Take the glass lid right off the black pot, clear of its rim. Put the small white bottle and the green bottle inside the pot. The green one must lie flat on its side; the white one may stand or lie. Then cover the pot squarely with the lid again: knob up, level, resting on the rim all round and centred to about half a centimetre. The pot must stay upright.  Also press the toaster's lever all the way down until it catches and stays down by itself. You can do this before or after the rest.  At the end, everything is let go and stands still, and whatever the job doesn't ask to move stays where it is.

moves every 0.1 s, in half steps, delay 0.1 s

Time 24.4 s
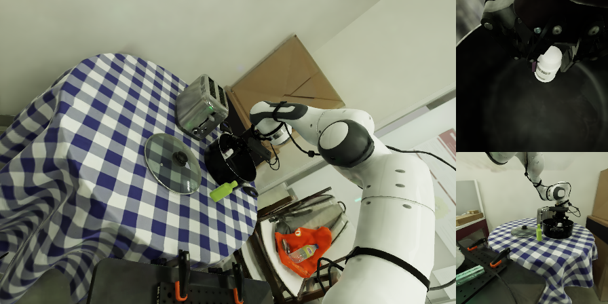C527 R632628461501600499401501484049e619508354

R500470506
R500448508
R500420506
R499402499
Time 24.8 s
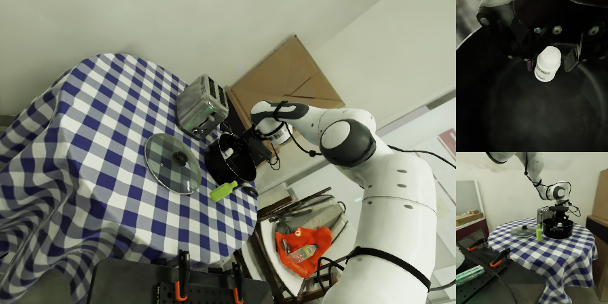C527 R632625461501600499401501484058e619506353

R495384475499496496500
R489376452497492491500
R485396431493476479500
R484420418492462466500
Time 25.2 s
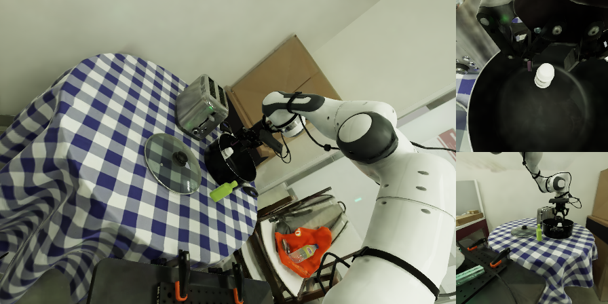C527 R631611459503600500402502480058e618496349

R481450401490452459506
R478470392489446455506
R480482388492444455508
R481486390495442455500
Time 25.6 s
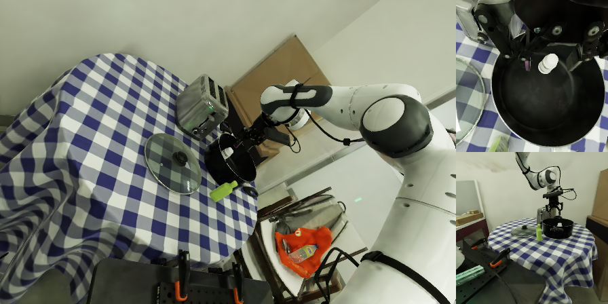C527 R627603444526596495414521453065e609483340

R481486390496442456505
R478484390497444458500
R477482391499446459506
R473480392500446460500
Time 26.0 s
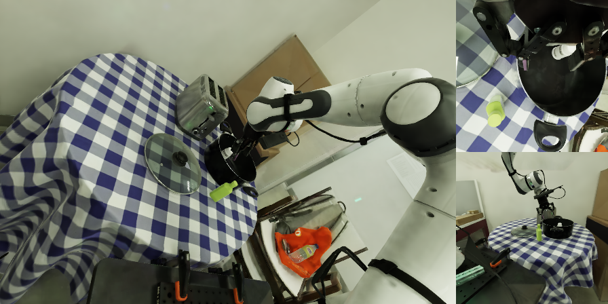C527 R624604427550587501441535427070e600474331

R472480395500446460506
R470480398500446463500
R468482399500446463505
R467482401499448465500
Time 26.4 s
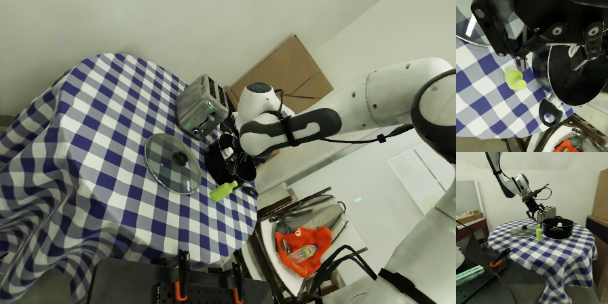C527 R620603410566573515475541412076e594468320

R468480402499448465506
R471476405499448462500
R475480418500448460506
R479484431500448460500
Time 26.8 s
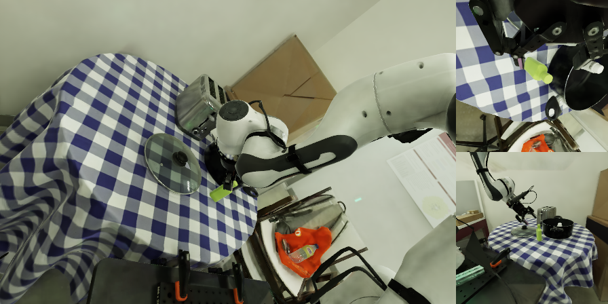C527 R615604393573560533511537408082e591464312

R486494452500448460505
R492504472500448460500
R494514494500446460500
R499522510500446460500
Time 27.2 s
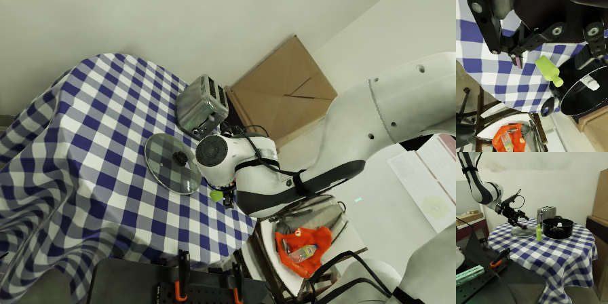C527 R615605384573548549541527413087e587464308

R501534527500446458500
R504542538500446458500
R505548548502446459500
R507554555502446459500
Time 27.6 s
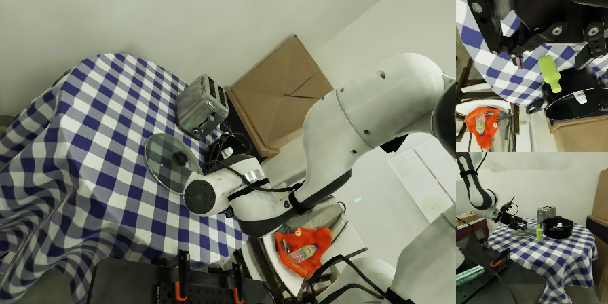C527 R617610384565536567569511428087e578470310

R502540548504462473500
R493526541507478487500
R483512537509490497500
R477502537510494501500
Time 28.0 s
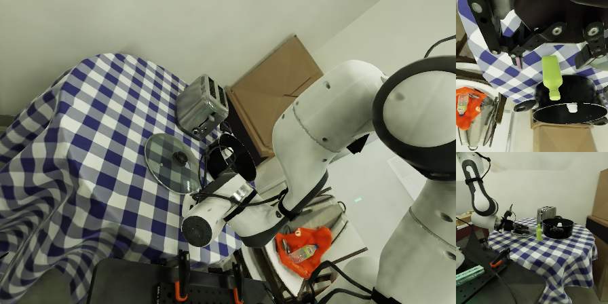C527 R620616386556529577581497442087e570479314

R477496534510496504500
R480496531510498504500
R486498525508498503500
R493500516506500503500
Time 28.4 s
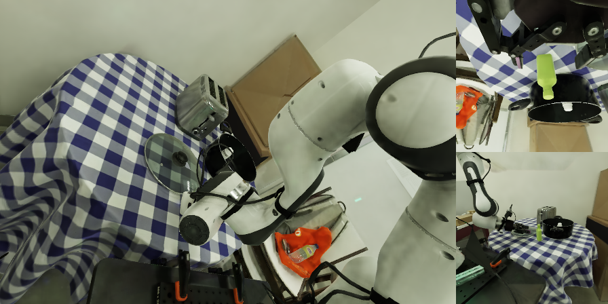C527 R617616389554528579583499444087e568481314

R500502508
hold
R504500499
R504498499
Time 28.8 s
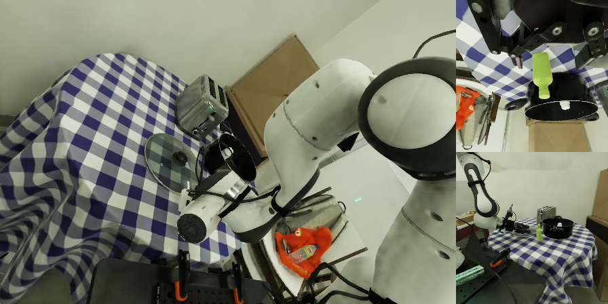C527 R617617390554527580583501444087e567482315

R501496499
R501496499
R501496499
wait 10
R520508523500500500493
R536518548500500500493
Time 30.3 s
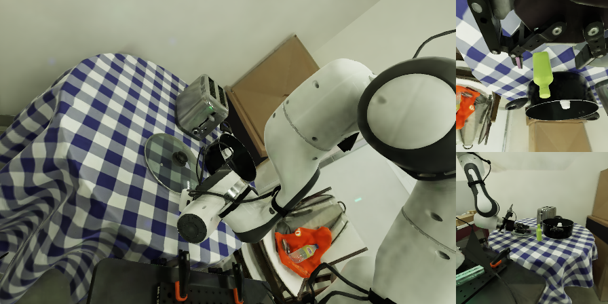C527 R617616390554526580582501443086e568482315

R548528565500500500489
R555540575499502501495
R546544567499502501494
R536546557
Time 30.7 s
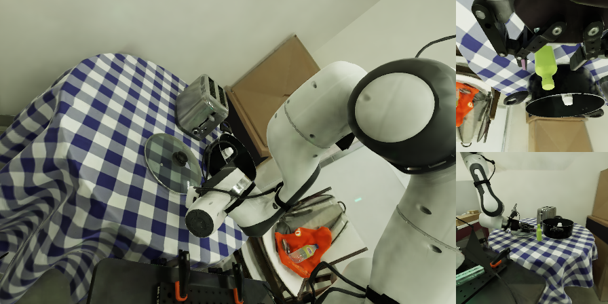C527 R623616397554525580583500444074e569483318

R520540537
R508536526
R501532516
R501528513
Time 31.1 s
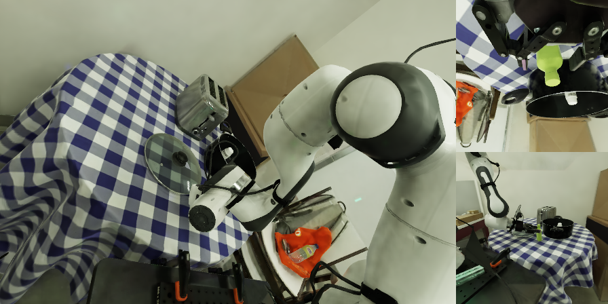C527 R626618402555525580582500443072e569487322

R501526510
R501526510
R504524510
R504518507
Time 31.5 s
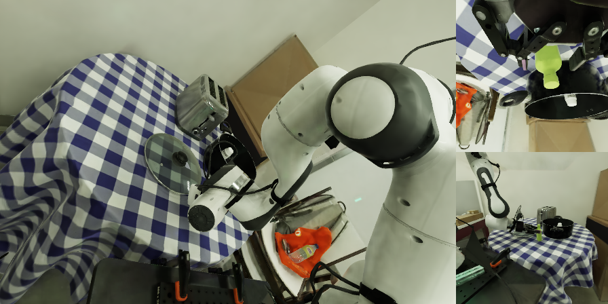C527 R626620403554526580583500444072e569488323

R503512503
R500506500
R496502499
R494498497
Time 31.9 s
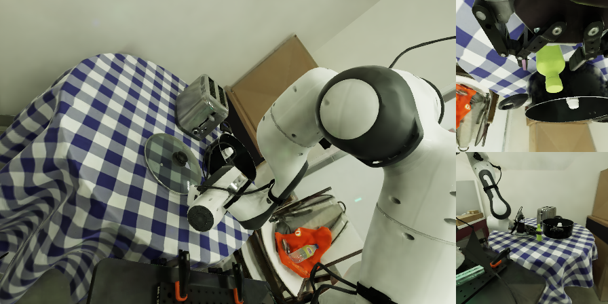C527 R627621404555526580582500443072e568490324

R497498497
R499496499
R500496497
R501494499
R500494497
R499494499
R499494499
R499494499
R500496497
